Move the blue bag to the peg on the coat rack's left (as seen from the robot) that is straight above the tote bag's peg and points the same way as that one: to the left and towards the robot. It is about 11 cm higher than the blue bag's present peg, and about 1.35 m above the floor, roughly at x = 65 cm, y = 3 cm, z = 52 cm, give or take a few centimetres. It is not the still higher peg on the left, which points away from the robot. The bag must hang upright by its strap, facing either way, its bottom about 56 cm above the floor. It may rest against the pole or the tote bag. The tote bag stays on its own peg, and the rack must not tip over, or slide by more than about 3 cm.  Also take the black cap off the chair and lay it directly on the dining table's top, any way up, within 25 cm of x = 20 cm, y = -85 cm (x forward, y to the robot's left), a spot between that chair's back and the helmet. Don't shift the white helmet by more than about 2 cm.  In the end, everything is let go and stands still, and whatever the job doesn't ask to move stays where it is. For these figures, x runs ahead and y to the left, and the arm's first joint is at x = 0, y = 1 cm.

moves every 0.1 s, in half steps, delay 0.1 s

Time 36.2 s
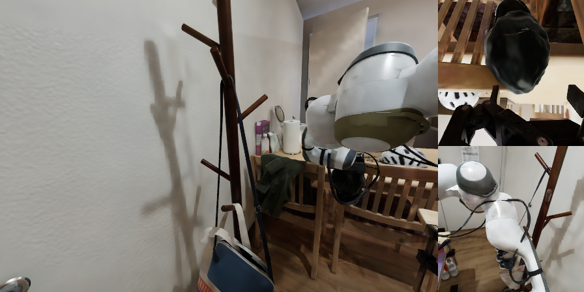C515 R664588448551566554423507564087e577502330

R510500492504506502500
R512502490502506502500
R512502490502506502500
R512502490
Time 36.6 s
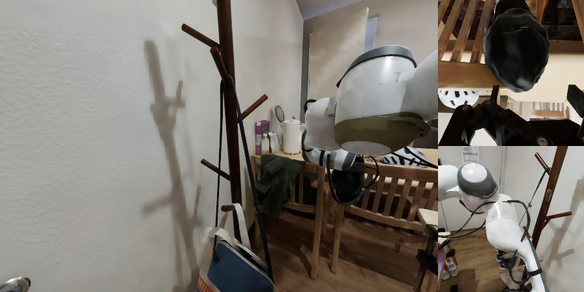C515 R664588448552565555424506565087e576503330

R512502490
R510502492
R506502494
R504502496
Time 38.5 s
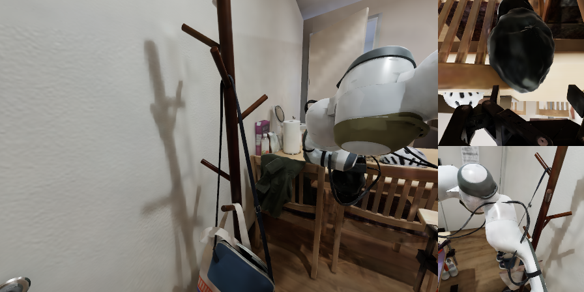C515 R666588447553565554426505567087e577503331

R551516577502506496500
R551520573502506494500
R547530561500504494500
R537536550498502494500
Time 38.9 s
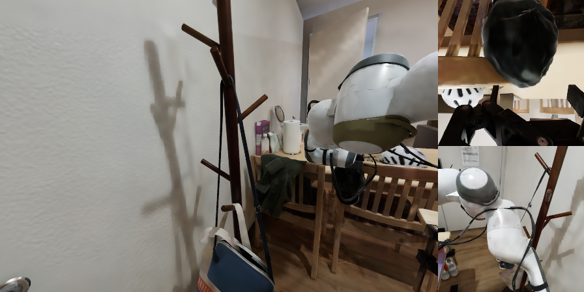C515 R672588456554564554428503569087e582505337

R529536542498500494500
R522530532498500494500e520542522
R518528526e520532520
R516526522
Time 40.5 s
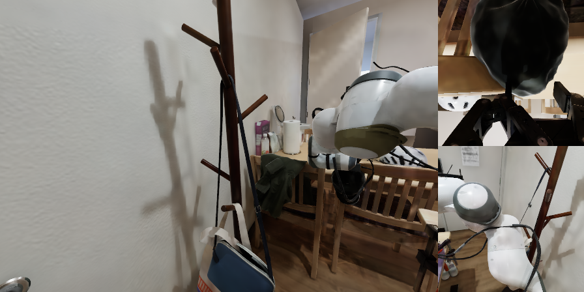C515 R679595465556563554428504570057e590511346

R502516498498500500460
R502516498498500500460
R502514498
R502514498
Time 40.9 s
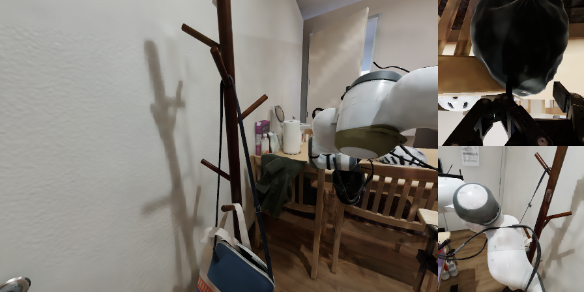C515 R679595465556563554428505569057e590511346

R502514498
R502514498
R502514498
R502514498
R502514498
R502514498
R502514498
R502514498
R502514498
R502514498
R502494498
R502474498
R502446496
R502420496500502502490
R496408486508512508490
R490406474514524514490
R483420460522532520490
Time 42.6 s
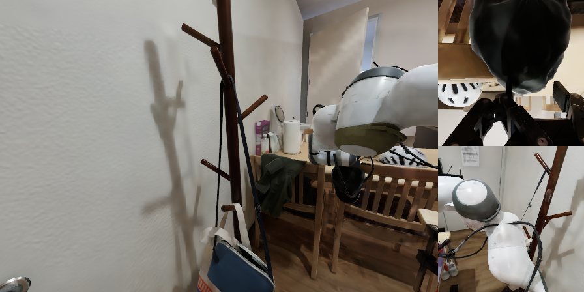C515 R680589466557563554430503571057e589509345

R479434452524538522490
R479448446526540522490
R481450446528542522490
R485448450530542520490
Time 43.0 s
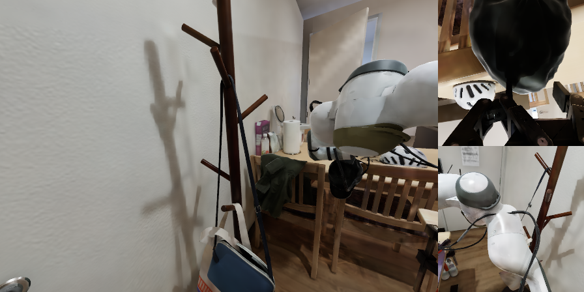C515 R677582463558564551443486581056e584508340

R487446452530542520490
R489446456532542520490
R489446460532542520490
R488446468534540520490e467498456
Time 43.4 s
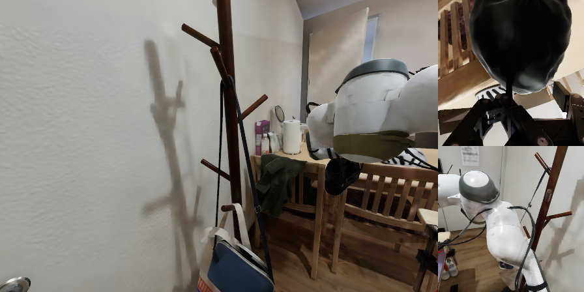C515 R675579458560564548464468588056e579508335

R488444474534538520490e472492462
R488446480536536522490
R488448486538536524490
R488450494540534527490
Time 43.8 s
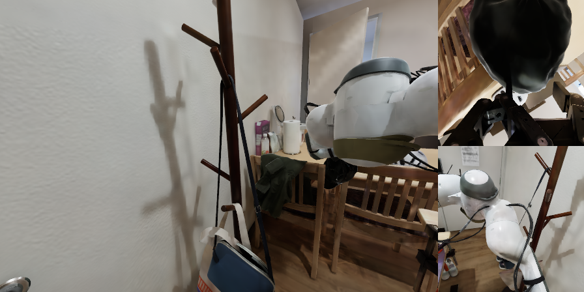C515 R674576456562563547484451586056e577509332

R488450500540532529490e488484482
R490452508542528529490e494482490
R490454516546526529490
R490456526548524531490
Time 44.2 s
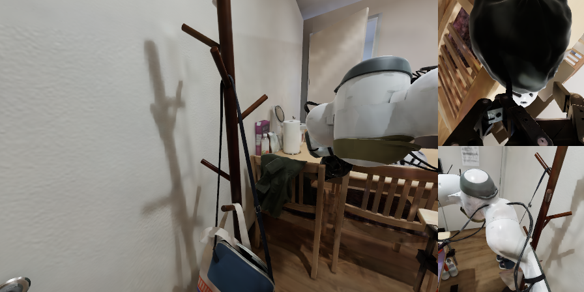C515 R674573456562562548503436577056e577508331

R490456536550522531490
R493460546552520533490
R499466552552520533490
R507472552552520533490
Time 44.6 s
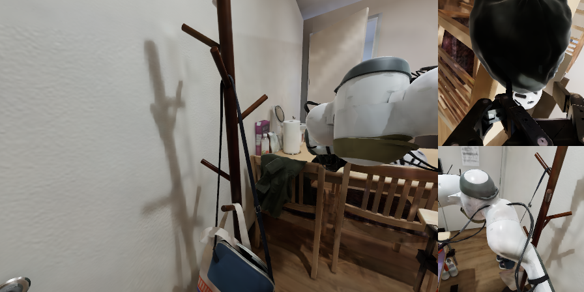C515 R674570460560559554520423561056e578509333

R513476554552518535490e539474545
R527482554550518537490e551470553
R537486552546518539490
R553492549538514536490
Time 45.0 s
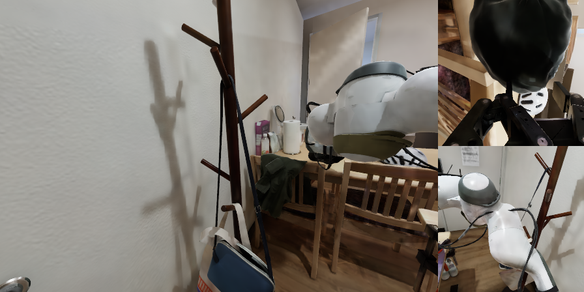C515 R678571466557555561538416540056e583509339

R563496545530510536490
R556496537524504528490
R556504535520502528490
R558508537518500526490e552502539
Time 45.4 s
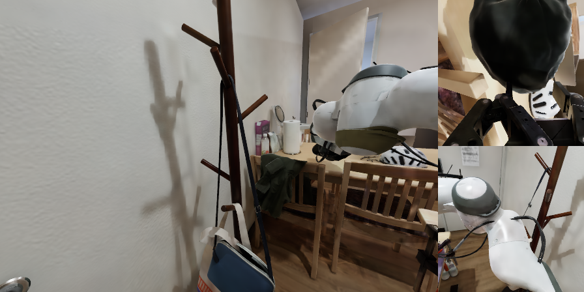C515 R690574470553556564554420525056e592509347

R562510539518500526490e558504539
R546502535516500518490
R550506535516502520490
R552510537516502522490
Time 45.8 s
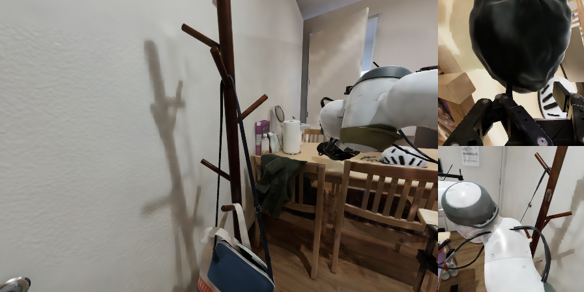C515 R702578473548558566565426518056e602510354

R556518537516504526490
R566528533514510532490e586486539
R568534531510518536490e600476539
R544524529510514532490
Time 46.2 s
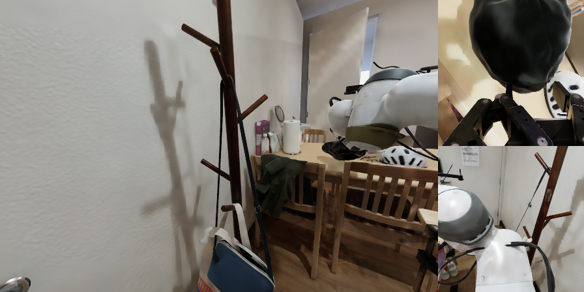C515 R712583475544561566573433513056e610511358

R534516528506518534490
R528514526504524538490
R522520522497528542490
R524526516495532544490
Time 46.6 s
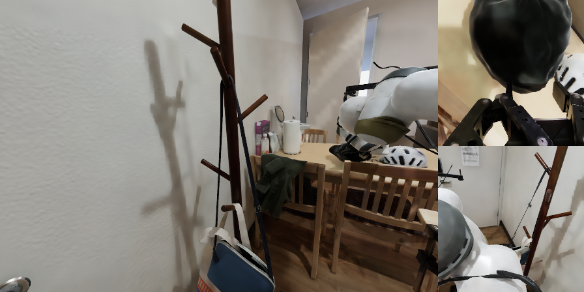C515 R722590476542568560583445504056e622510363

R526532512493534544490
R526536508493534544490
R514526508496524532490
R512528508496520526490
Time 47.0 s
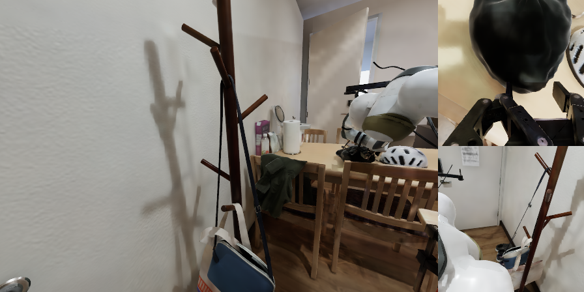C515 R728595476536578551592463491056e631509364

R506530510494516522490
R502532510494514520490
R500526510494512514490
R498522510496508510490
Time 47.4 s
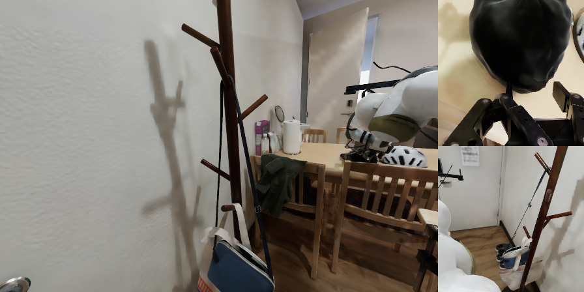C515 R731599476531583545595473484056e637511365

R492520510496504506490e516512500
R488520510496502504490e514510500
R486522510496500504490
R486520512
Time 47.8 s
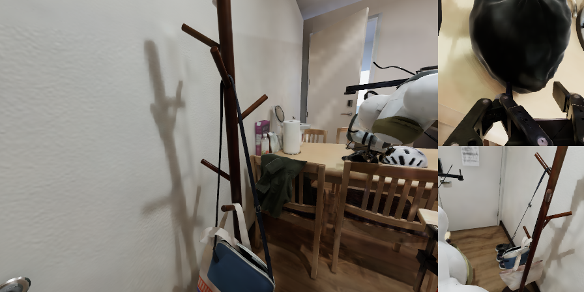C515 R732602476530585542595475482056e640513365

R486516512498500504490
R486512510
R486510508
R484510506
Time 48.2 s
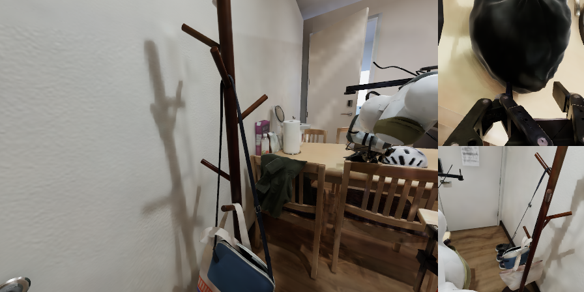C515 R732603476530586542595475482056e641513365

R484510506
R484510506
R486508504
R488510502
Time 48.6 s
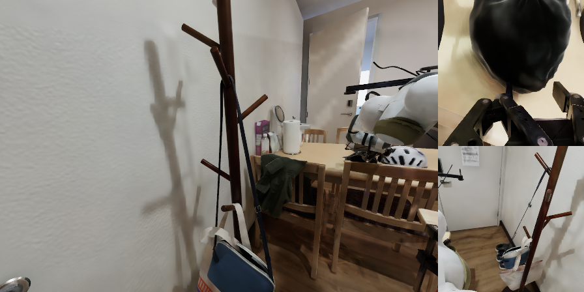C515 R732604477530586542595476482056e642514365

R492510500
R496508498
R498508496
R498506496498500500531
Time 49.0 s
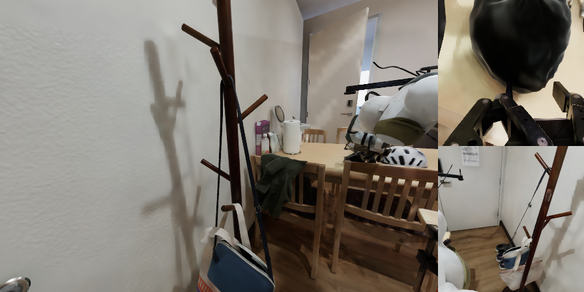C515 R731604478529586542596477482056e642514365

R498504496498500500531
R498502494498500498531
R500494498500502496524
R500474498502504490516
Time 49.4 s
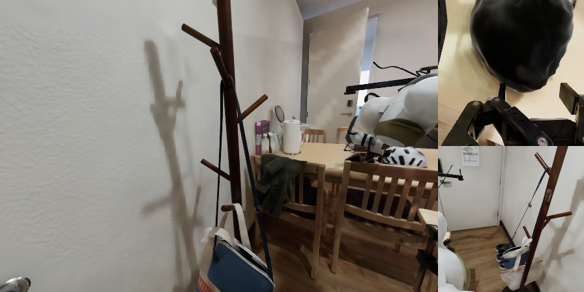C515 R730606477528587541596477483076e641515365

R500454498504508486507
R498434492506512476500e444470497
R498420484506516470500e424468495
R494420478506518470500
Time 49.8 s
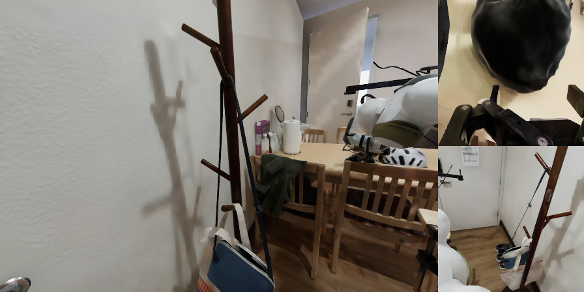C515 R729604478533585540594472480087e638515365

R492420474506516474500
R498434476506512480500
R506450476504508486500
R512462480504506490500
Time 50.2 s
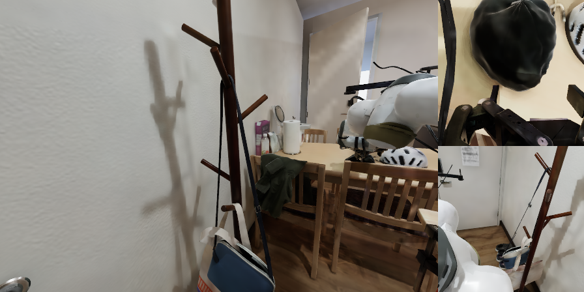C515 R726597477544581539590463475087e630514364

R516466482504504494500
R514468486504504494500
R512468490504504494500
R504472492
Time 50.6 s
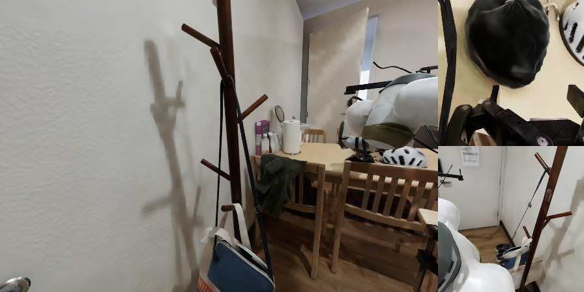C515 R728596475547579539588461473087e628514364

R498478494
R494486496
R496494498
hold
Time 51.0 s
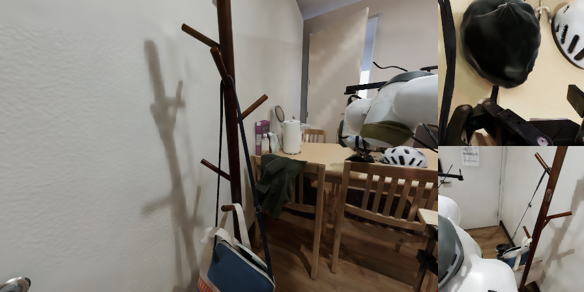C515 R728593474549578539587460472087e627512364

hold
R500506500
R498506502
R498506504
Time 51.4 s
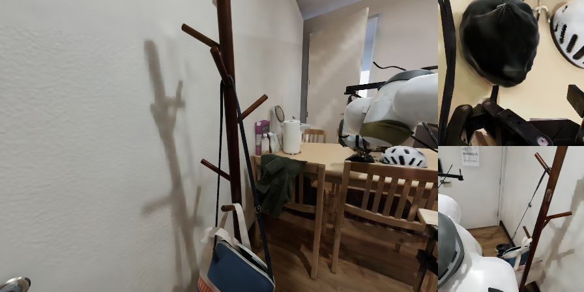C515 R728592474549578539587460471087e626512364

R498504504
R500502504
R502500504
R502500504
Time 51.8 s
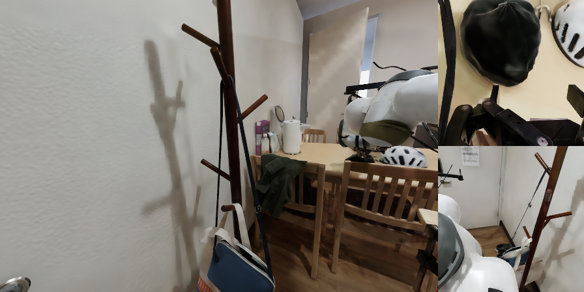C515 R728593474549578539587460472087e626512364

R502500504
R502500504
R502500504
R502500504
R500500504
R500500504
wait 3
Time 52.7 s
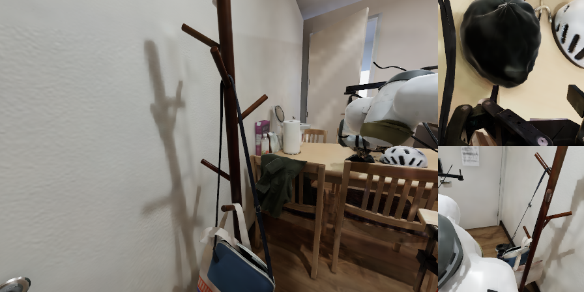C515 R728593474548578539587460472087e627512364

hold
hold
hold
hold
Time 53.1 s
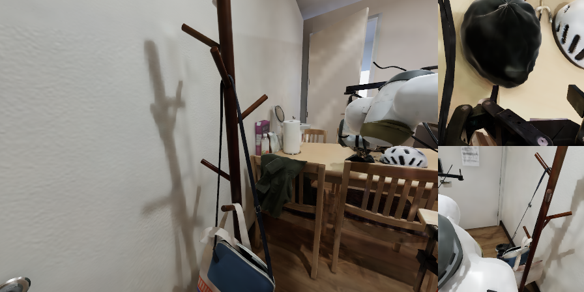C515 R728593474548578539587460472087e627512364

hold
hold
hold
hold
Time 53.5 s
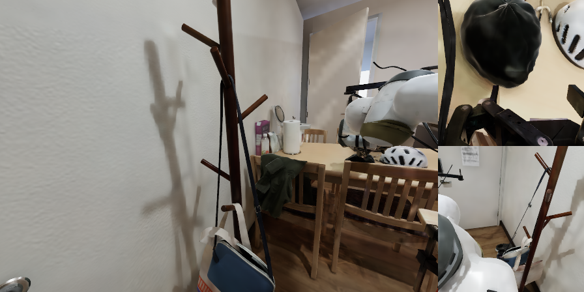C515 R728593474548578539587460472087e627512364

hold
hold
hold
hold
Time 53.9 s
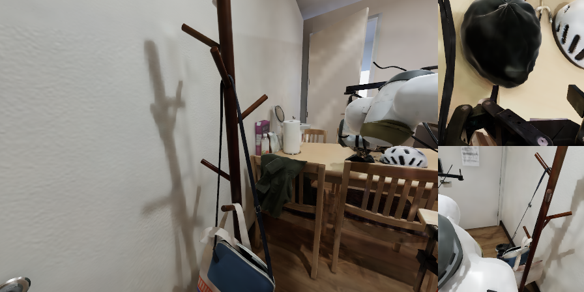C515 R728593474548578539587460472087e627512364

done
